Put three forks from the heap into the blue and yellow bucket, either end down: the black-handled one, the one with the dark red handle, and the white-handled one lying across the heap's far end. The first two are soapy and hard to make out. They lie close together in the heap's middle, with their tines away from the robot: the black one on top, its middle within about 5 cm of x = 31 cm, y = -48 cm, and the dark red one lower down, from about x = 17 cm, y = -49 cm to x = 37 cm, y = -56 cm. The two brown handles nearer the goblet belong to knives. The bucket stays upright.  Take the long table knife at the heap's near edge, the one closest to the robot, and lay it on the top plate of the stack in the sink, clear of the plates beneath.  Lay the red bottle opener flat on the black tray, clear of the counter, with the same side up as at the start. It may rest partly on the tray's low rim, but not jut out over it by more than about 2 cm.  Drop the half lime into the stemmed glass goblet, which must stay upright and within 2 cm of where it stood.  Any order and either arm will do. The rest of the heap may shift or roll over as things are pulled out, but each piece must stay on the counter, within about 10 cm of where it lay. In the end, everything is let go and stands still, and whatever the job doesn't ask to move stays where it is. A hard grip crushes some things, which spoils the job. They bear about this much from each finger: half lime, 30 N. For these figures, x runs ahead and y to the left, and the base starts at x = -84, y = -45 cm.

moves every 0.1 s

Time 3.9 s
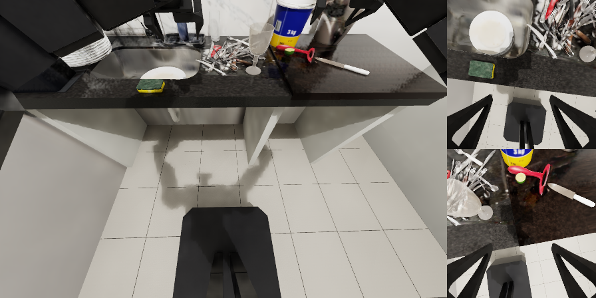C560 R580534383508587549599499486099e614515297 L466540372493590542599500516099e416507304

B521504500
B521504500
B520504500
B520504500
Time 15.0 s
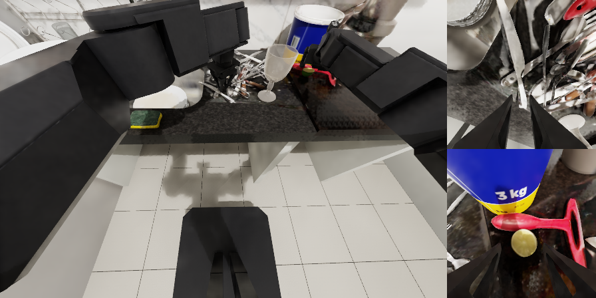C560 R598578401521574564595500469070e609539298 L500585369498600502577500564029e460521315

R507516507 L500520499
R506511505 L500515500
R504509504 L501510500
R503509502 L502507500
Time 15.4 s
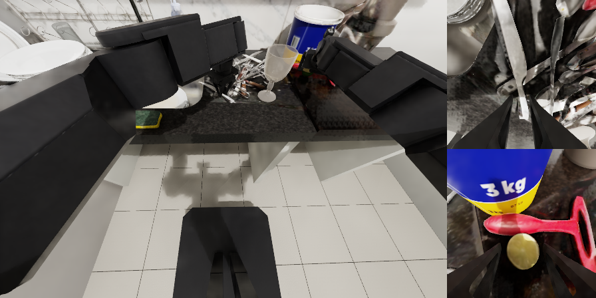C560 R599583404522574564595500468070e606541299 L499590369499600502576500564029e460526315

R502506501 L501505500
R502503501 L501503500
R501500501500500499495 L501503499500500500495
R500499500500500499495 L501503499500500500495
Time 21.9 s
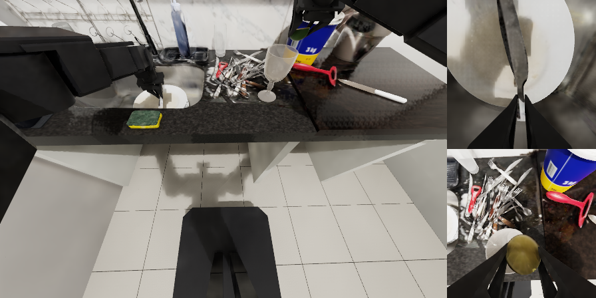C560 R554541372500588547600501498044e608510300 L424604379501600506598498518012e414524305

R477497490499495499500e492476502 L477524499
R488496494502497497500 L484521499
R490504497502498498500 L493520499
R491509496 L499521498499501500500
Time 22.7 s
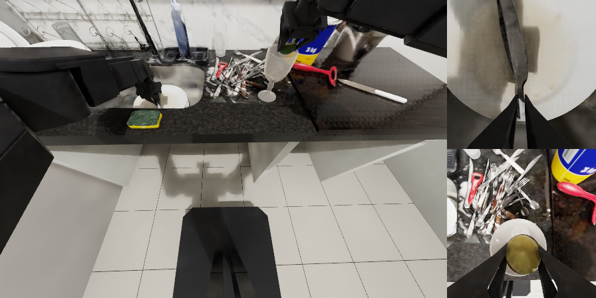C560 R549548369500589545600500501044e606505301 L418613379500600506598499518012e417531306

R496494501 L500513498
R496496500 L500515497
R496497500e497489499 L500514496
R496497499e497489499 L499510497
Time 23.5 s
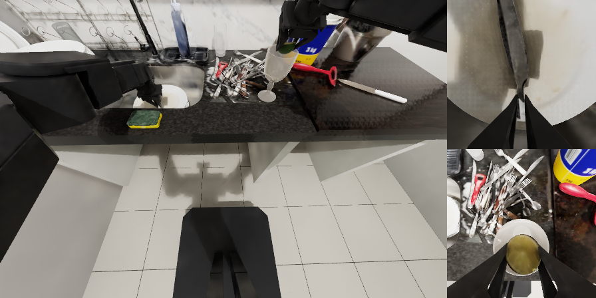C560 R548548369498589546600501502044e605504300 L417616379499600506598500518012e418533306

R499495500 L501506498
R499497500 L501506498
L500503499
hold
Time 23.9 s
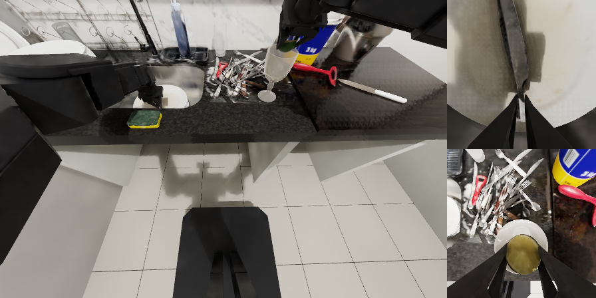C560 R548547369499588547600500502044e605503300 L418618378499600505598500518012e419533306

hold
hold
R499500500500500500518 L500500500500500500522
R499500500500500500518 L500500500500500500522
R499500500500500500512 L500500499500500500515
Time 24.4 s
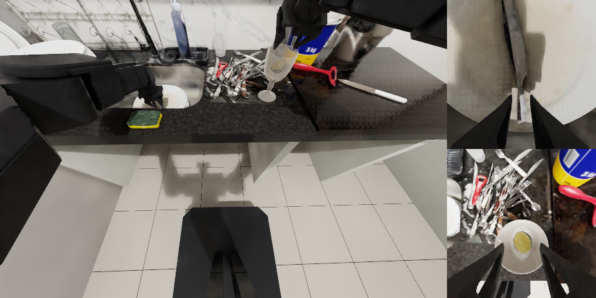C560 R548547369499588547600500502060e605503300 L418618378499600505598500518031e419533306

hold
hold
hold
hold
R500496500 L503485498
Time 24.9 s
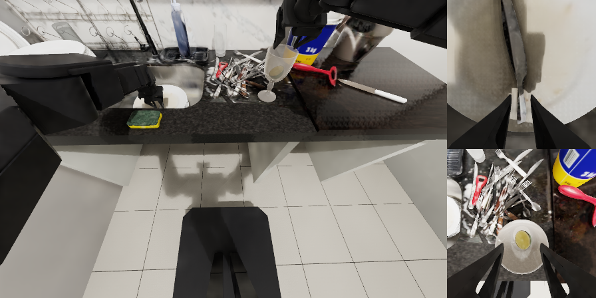C560 R547547369499588547600500502060e605502300 L418618378499600505598500519032e418533306

R500493500 L505471497
R500489500 L504457499
R501493501 L501465503
R502494500 L505469500
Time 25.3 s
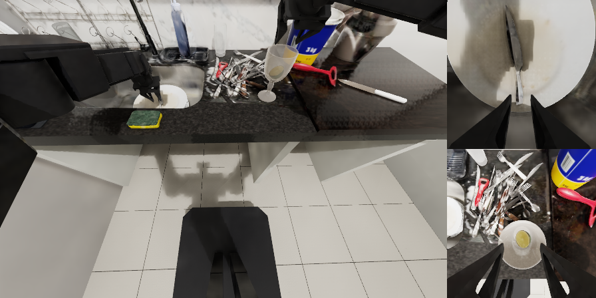C560 R547543369499588547600500502060e605500300 L420606377499600506598499519032e412525304

R504494499e501488496 L508470495
R505490499e501485495 L509461495
R507491500 L504467501
R509495499500500500500 L509473497502502501500
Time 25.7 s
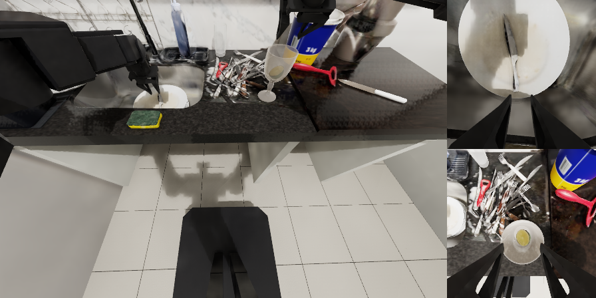C560 R547540368499588547600500503060e605497299 L423595377500600507598499518032e409519302

R511498497 L514476490501502501500
R513496495498500500500 L521469488503505500500
R513496497 L514473495503503500500
R514497497500501500495 L518480493504504500500
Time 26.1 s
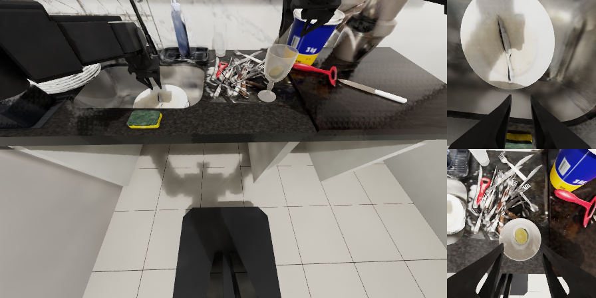C560 R548539367498588547600499505060e606495298 L429586373499600509599500516032e406513299

R514500495499500500495 L523483489505505500500
R516499494e512492488 L531481484505508500500
R514499497e509491490 L521482491504505500500
R514497496499500500500 L523483491504505499500
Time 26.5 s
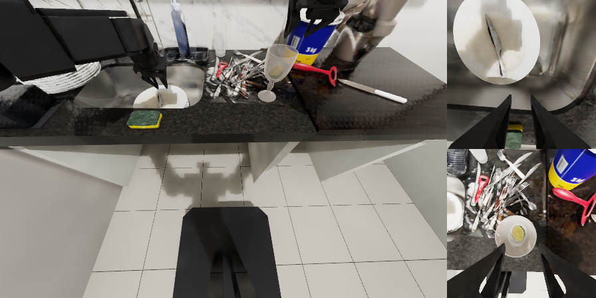C560 R551538366498589546600499507055e608493295 L438582368499599514600500509032e404511298

R514500495 L525485489505504500500
R517500494 L533483485506506500500
R513500495 L524485490504505499500e498499498
R511499495499500501495 L525486490504506499500e499500500
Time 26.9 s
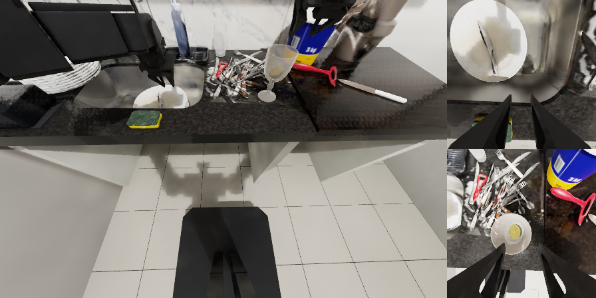C560 R554538365498589545600499507054e611493293 L448577365500598521600499504032e404510298

R513500494498499501495 L528487488504504499500
R517499493 L535489482504507500500
R514499495e508494490 L527491489503506500500
R511499495499500501500e507493490 L529489489504506500500
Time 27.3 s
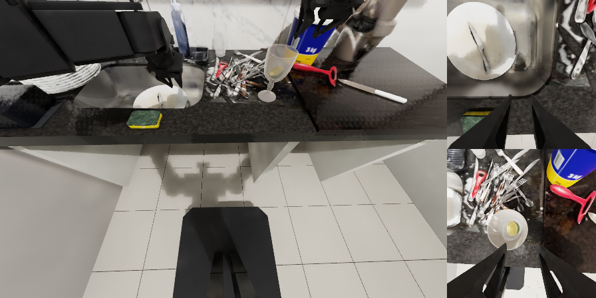C560 R556538363496590544600500508050e613492291 L456575360501597524600499499032e404510298

R513497495499499499500 L530485489505504500500
R516497494 L538481485506507500500
R514499496 L529485490504506500500
R511498496499500501495 L526484490504506500500e507498504
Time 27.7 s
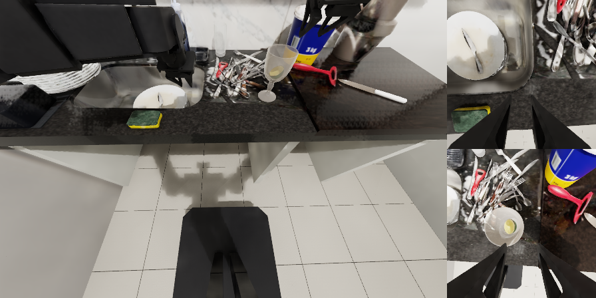C560 R559537361496590543599499511050e615490289 L467570356501595531600500495032e409508301

R511496495498500501495 L525481490505505500500e508497504
R514493495 L536480484505508499500
R511495496 L527488487503506500500
R510495497 L522481489503505499500
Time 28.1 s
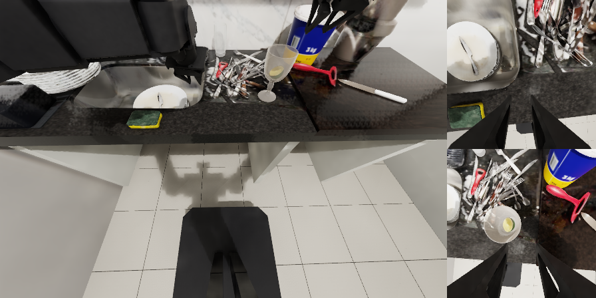C560 R561534360496590543599499511046e616489287 L477565352504593535599500489032e412507303

R509495496e504490490 L521474489503503499500
R510492496e504488489 L526469489504504500500
R511492498 L523477491503504500500
R509495498 L515482492502503500500
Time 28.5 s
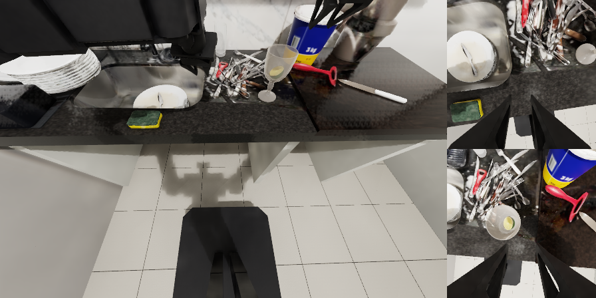C560 R561532359496590542599499512046e616486285 L484557349505592539599501486032e416502304

R508498498 L510483493
R508496499 L511480494
R508496499 L512481495502502500500
R508497499 L508487495
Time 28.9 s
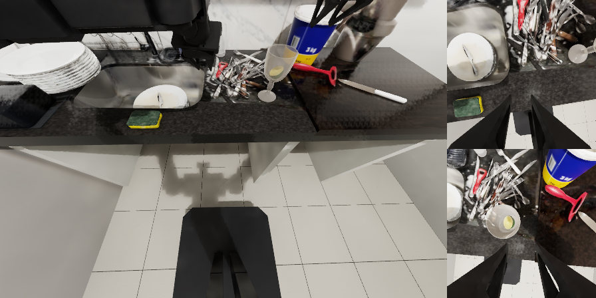C560 R561531359496591542599499512046e616485284 L487552347505592540599501485032e418499304

R508497499e503494493 L506489496
R509497499e502493493 L506489496501502500500
R509496500 L507489496
R507498500 L506490496
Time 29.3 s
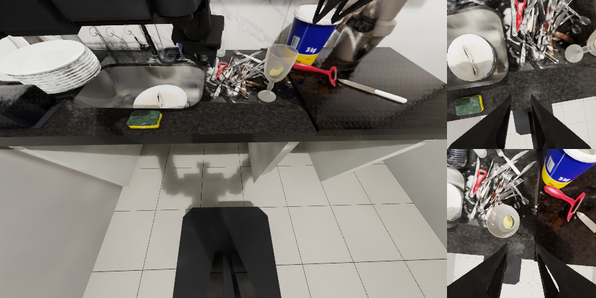C560 R562529359496591542599499512046e616483283 L488549346506591540599501484032e419497304

R507500500 L507490496
R507499500 L505492497
R507499500 L504494498
R507499500 L502496498
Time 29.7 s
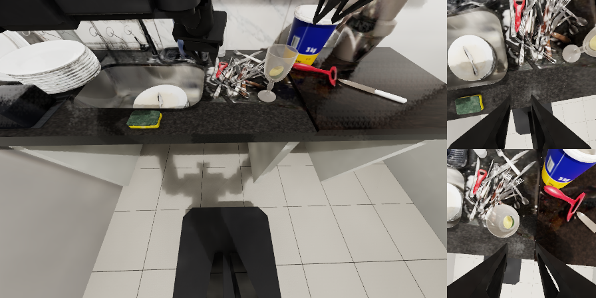C560 R562529359496591542599499512046e616483283 L489548345506591540599501484032e420496304

R507500500 L502496498
R504500501 L502497499
L501498500
hold
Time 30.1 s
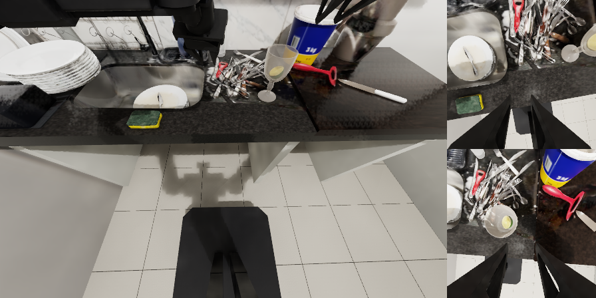C560 R564529359496591542599500511046e617483283 L490547345506591541599501483032e420495304

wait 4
B506501500
B511501500
B516501500
B520502500
B521502500
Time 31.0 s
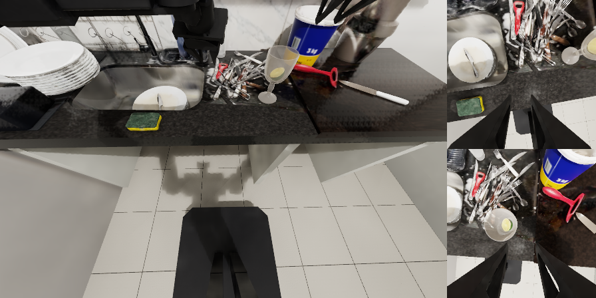C561 R566532359496591542599500511046e619485283 L492549345506591541599501484032e423497304

B521502500
B521502500
B521502500
B521502500
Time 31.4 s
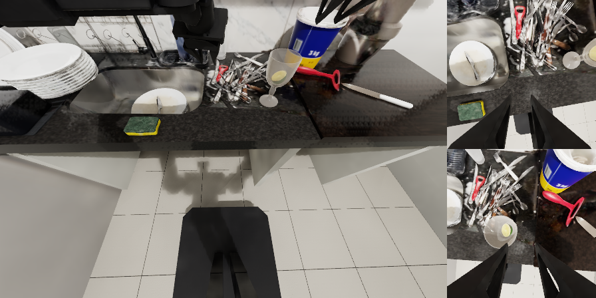C560 R564527359496591542600500510046e616481282 L490544346506591541598501483032e420493305

B521503500
B521503500
B520503500
B520502500
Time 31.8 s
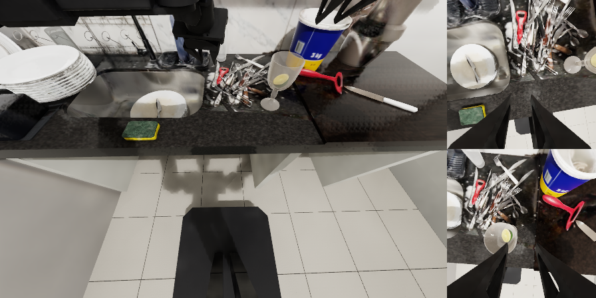C560 R562528366495591542599500512046e616482290 L488545352506591541599501484032e419494309

B520502501
B521502500
B521502500
B521502500
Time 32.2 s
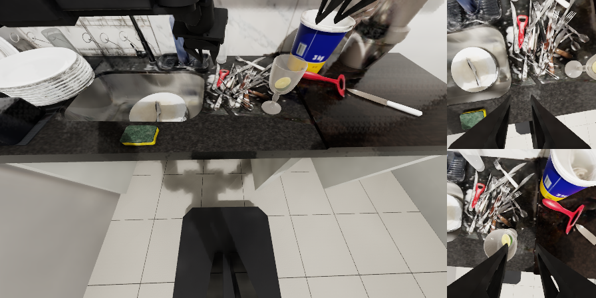C560 R561525362496591542599500510046e614479286 L487543348506591541599501483032e418491307

B521502500
B521503500
B521503500
B521503500
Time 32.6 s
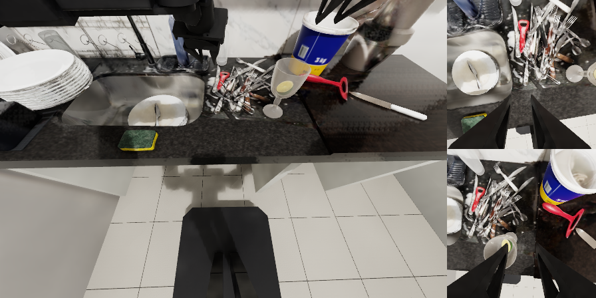C560 R562528362496591542599500510046e615482286 L488546348506591541599501483032e419494307

B521502500
B520502500
B520502500
B520502500
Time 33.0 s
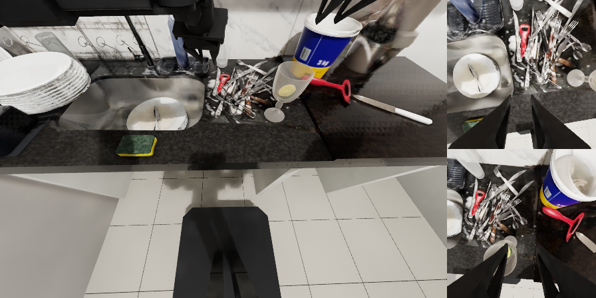C560 R566528361496591542599500510046e618482285 L492545348506591541599501483032e422494307

B521502500
B521502500
B521502500
B521503500
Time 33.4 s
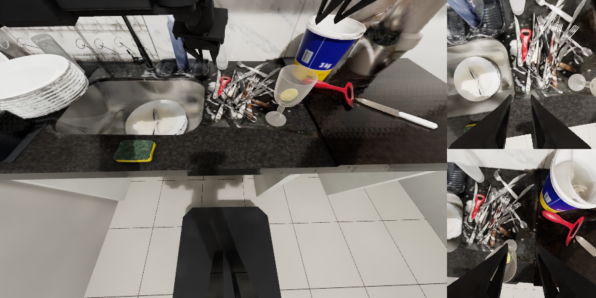C560 R563527360495591542599500512046e617480284 L489544345506591541599501485032e420492303

B521503500
B521503500
B521502500
B520502501
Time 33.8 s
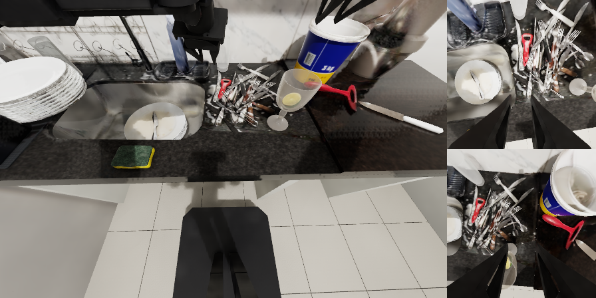C560 R562527357496591542599500511046e615481282 L488545343506591541599501484032e419493301

B520502500
B520502500
B520502500
B521502500
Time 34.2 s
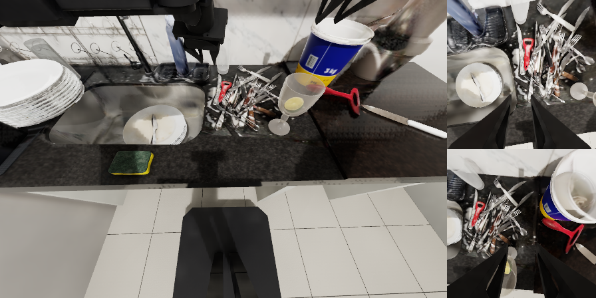C560 R568524363496591542600500510046e620478286 L494542350506591541598501482032e424490309

B521502500
B521503500
B521503500
B521503500
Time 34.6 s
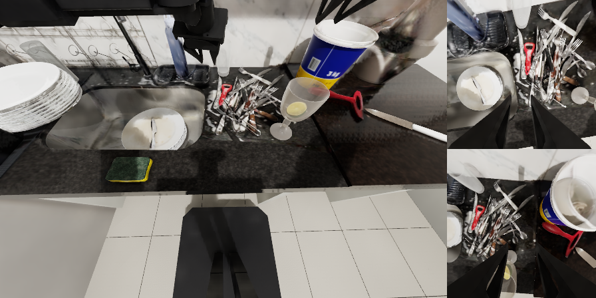C560 R562527360496591542599500511046e616481284 L489545346506591541599501484032e419493304

B521502500
B521502500
B521502500
B520502500
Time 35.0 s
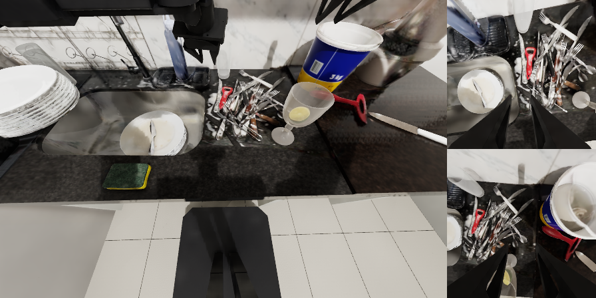C560 R564529358496591542599500511046e617483282 L490546344506591541599501484032e421495302

B520502500
B520502500
B521503500
B521503500
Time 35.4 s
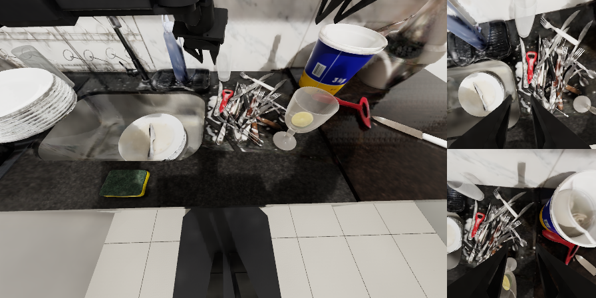C560 R565529359496591542599500511046e618482283 L491546345506591541599501484032e422494303

B521503500
B521502500
B521502500
B521502500
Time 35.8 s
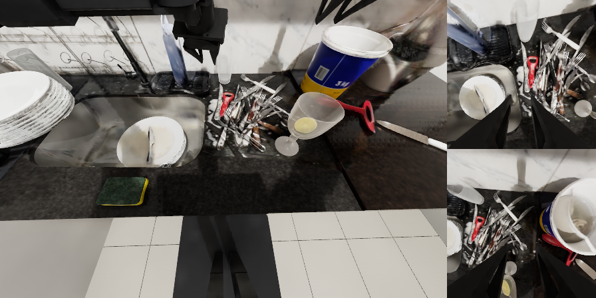C561 R565528359496591542599500511046e618481283 L491545345506591541599501484032e422493304

B521502500
B521502500
B520502500
B520502500
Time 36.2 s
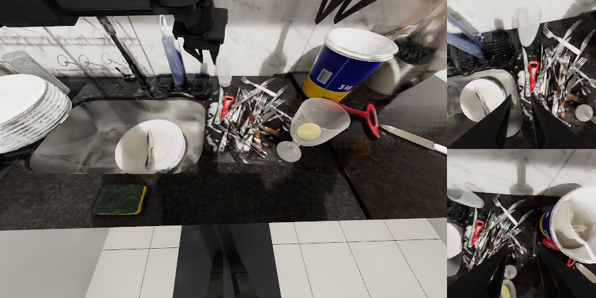C561 R565527358496591542600500509046e617481281 L491545345507591540598501482032e421493305

B520503500
B521503500
B516502500
B511502500
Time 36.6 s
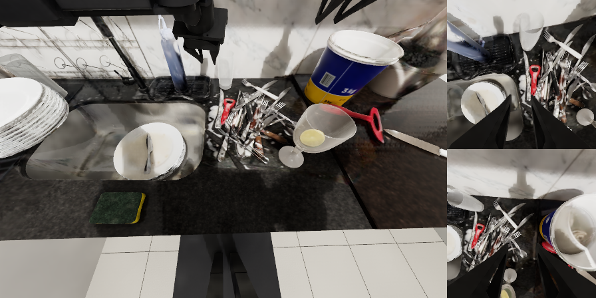C560 R568527363496591542599500511046e621481286 L494544349506591541599501483032e424493307

B506501500
hold
hold
hold
R492510506498494499500 L506507500
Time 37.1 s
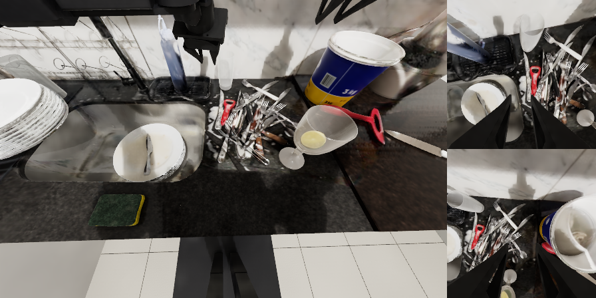C560 R568527362496591542599500511046e621481286 L494544348506591541599501483032e424493307

R484521513496488498500 L511515500498501500500
R489521513496492498500 L513516499497502500500
R485527514494491497495 L513518501497502500500
R482527516494488497495 L513517503497501500500
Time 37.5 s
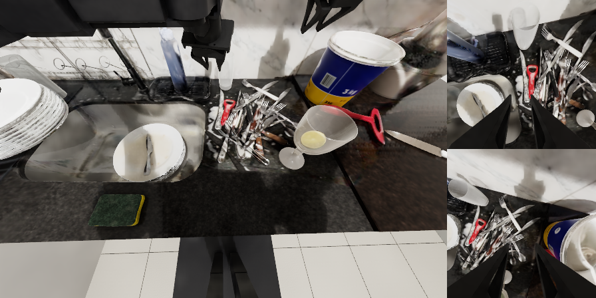C560 R561533367490593536596499529042e617483291 L498549348507592538598500482032e428496309

R487523515495492497494 L511516502
R488526514495492497494 L512518501498501501500
R485526517495489497495 L512519502497501501500
R487524515496493497500 L511517501497501501500
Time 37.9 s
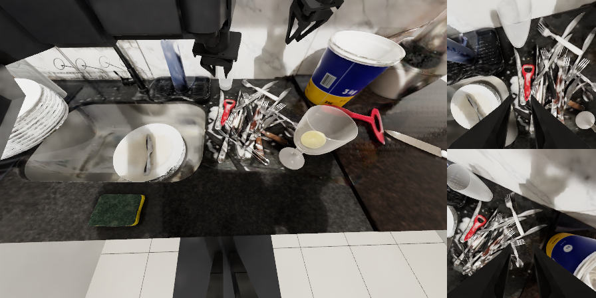C560 R555540371488595529590498543035e611486297 L502553348507593535598500480032e431499311

R487526515495492497500 L510519501497501501495
R485526516495488497500 L509520502497501500495
R489524516496493497500 L508519502
R488527514495492497495e473508518 L507521501
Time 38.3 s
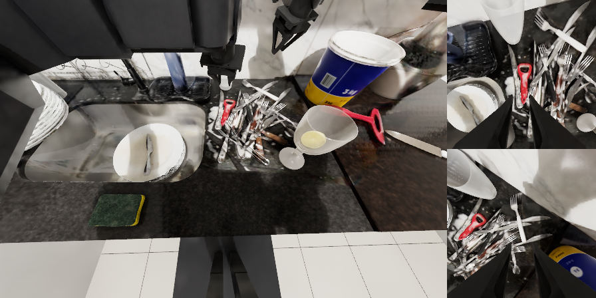C560 R548550376487597521582498557034e602490305 L505560349508594532598499479028e435504313

R486528516495489496495e469509519 L507522502499500501500
R489523515496493497500 L506520500
R490529511496494498500 L504521500
R495532509496493497500 L502520502
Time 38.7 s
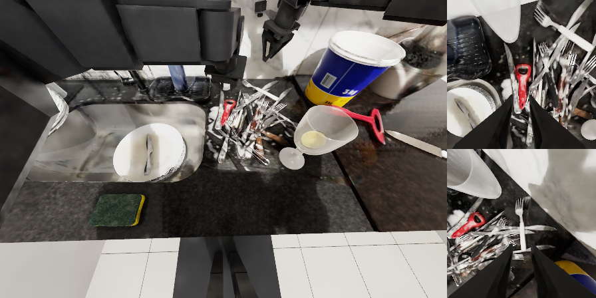C560 R543558381487598515573499568030e593493310 L507567349507595532598499479028e437508315

R495532509496495497500 L502521500
R495529505497497498500 L502518499
R499523503 L502513500
R502521502499499498500 L501511501
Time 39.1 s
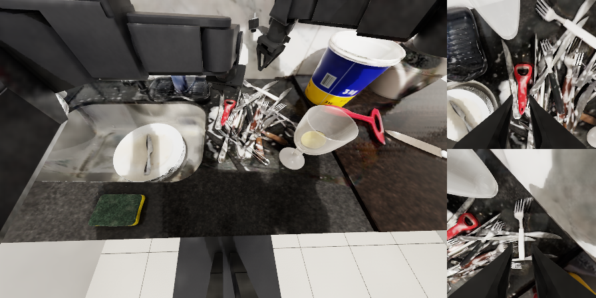C560 R542566383488599512570500571030e589498313 L507571349507595531598499479028e437512315

R500520500 L501511500
R499517500 L502510500
R498515499 L502508500
R499513500 L502508500
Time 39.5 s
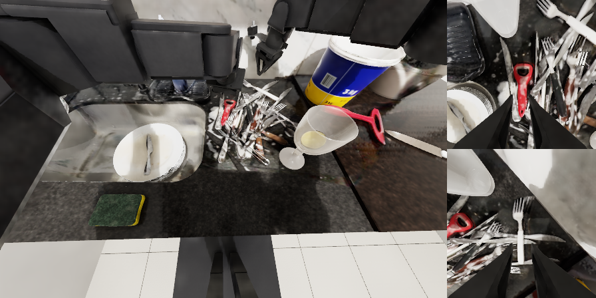C560 R542571383489599511569500572030e587501314 L507574349507595531598499479028e437514315

R498514499499498499500e492502503 L501508500
R498514499e491503503 L501508500
R499511500 L501508500499501500500
R498505501 L501506500
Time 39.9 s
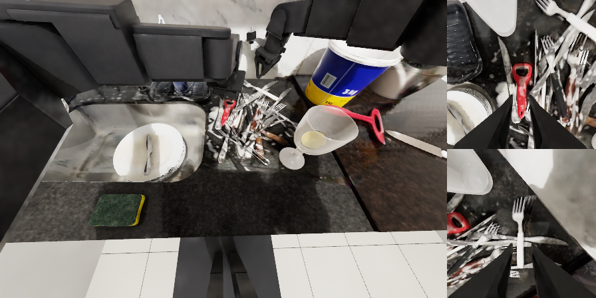C560 R542574383489599511568500573030e586501315 L508575349508595531597499477028e437515315

R499506499 L500505501
R498506499 L499504501
R498506498 L499504501
R498506499 L499504501
R498506498 L499503501
R499505499 L499503500
